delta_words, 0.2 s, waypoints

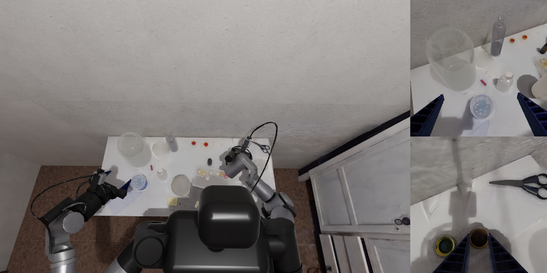R 229 1172 406, 29 77 57, 90 -1 -44, 26. L -386 917 201, 31 58 75, 92 0 -39, 103. Camera 1208, 0 92 40, 100 0 0

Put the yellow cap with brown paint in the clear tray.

R left 38 up 22 near 10 ccw 8 tipleft 1 close 10
